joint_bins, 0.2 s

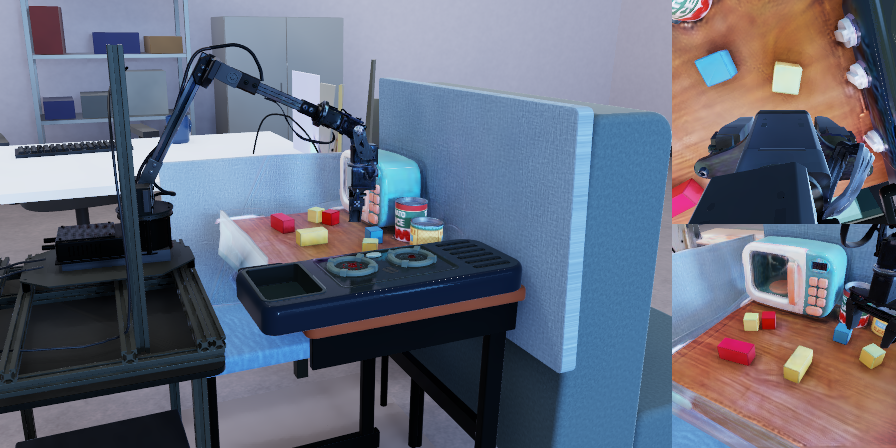R joints -6 28 -4 0 65 13, 387 -44 84, -1 -1 -100, -34 -94 2, 52. Camera -51 -1144 421, 32 90 -29, 94 -34 0

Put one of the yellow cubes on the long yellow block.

125 139 115 129 128 134 255
